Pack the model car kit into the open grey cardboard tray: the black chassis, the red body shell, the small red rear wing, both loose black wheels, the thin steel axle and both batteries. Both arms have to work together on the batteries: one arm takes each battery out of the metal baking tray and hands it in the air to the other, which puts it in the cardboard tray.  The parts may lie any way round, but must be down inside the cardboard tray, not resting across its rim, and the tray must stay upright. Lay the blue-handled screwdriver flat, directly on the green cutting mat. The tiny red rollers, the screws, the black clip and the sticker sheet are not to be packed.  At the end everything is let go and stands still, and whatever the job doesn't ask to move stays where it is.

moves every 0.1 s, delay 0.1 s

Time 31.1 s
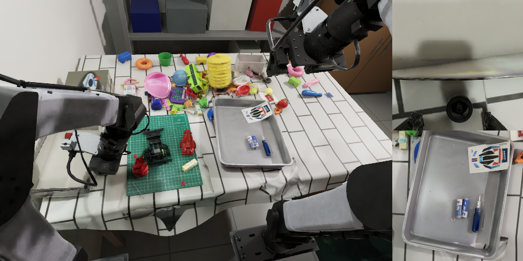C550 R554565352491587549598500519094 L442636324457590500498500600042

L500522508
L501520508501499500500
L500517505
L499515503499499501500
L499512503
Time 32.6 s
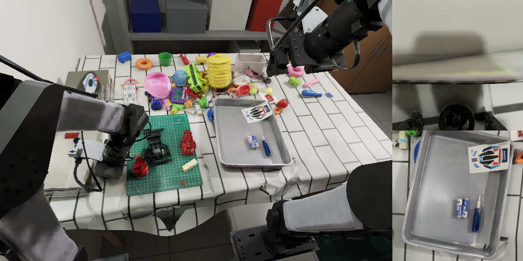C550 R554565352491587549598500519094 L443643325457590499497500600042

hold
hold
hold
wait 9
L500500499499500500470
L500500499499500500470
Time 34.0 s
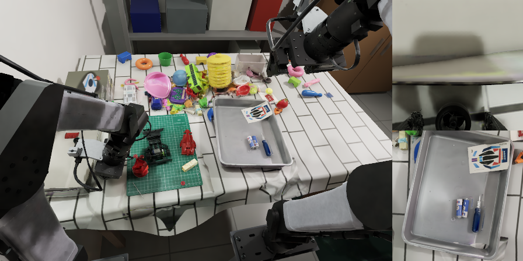C550 R554565352491587549598500519094 L443643325457590499497500600028

L500500499499500500485
L500500498499500500492
L500500498499500500492
L499500498499500500492
L499493496
L499485494497500500490
L498464493495504500490
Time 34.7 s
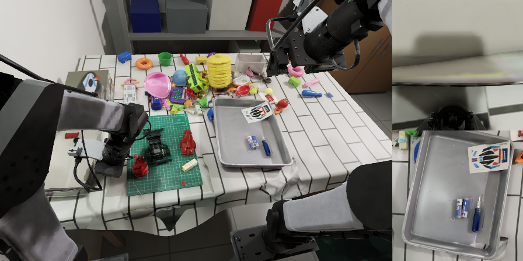C550 R554565352491587549598500519094 L442643325456590498497500600021

L498445493494507500490
L493438505498516500490
L487441515501525500490
L483462526502537500490
L482478537503547499490
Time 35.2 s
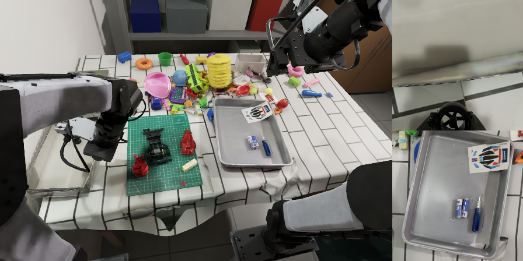C550 R554565352491587549598500519094 L439625330457590505513501599021

L484488546505555499490
L487493550506560498490
L489494550507564498490
L491492552508566498490
L490489554510567499490
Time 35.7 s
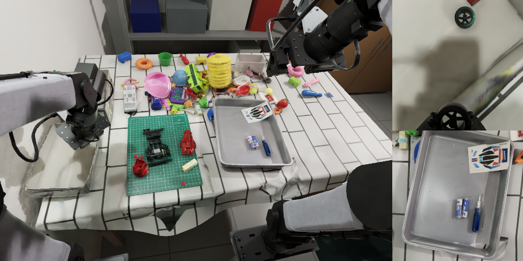C550 R554565352491587549598500519094 L428625340470593523566503575021

L491488555511568500490
L490493556512564503490
L489497558513559504490
L493509551513544503490
L496519544513530502490
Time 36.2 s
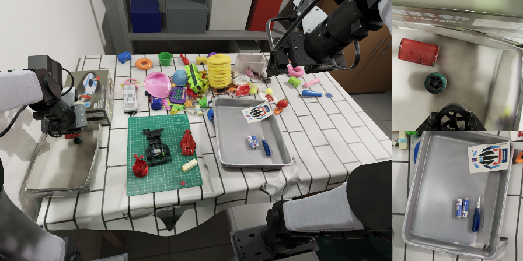C550 R554565352491587549598500519094 L419628350490593534596501527021

L502521535513519501490
L504519529512512500490
L505514523511508499490
L506513519510506499490
L506510516509506498490
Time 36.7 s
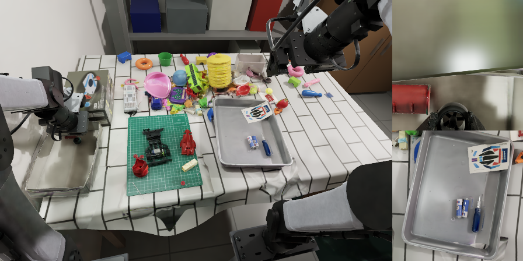C550 R554565352491587549598500519094 L417639356494593537599502512021

L507508515509505498490
L507506513508505498490
L507505510507504499490
L507503510506504498490
L507501511507504498490
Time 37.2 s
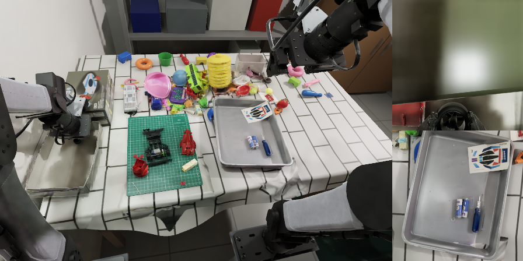C550 R554565352491587549598500519094 L417642356494592538599502511021

L507501510506504498490
L507501510506504498490
L507501510506504498490
L507501510506504498490
L507501508505504498490
L507500506504503499490
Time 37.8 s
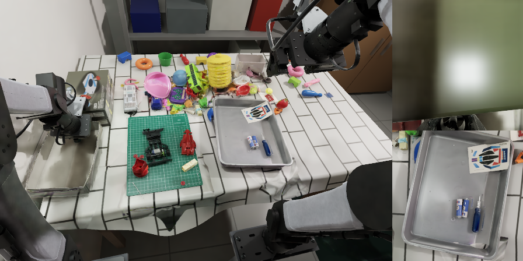C550 R554565352491587549598500519094 L417642358494591540599501511021

L505500504503503499490
L503499503
L501498502
L500498502
L499498501
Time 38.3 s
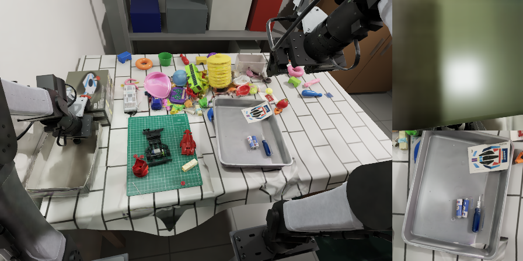C550 R554565352491587549598500519094 L418643358497590543600499508021

L499498501
L499498501
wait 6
L499499501500499500514
L499499501500499500511
L499499501500499500508
hold
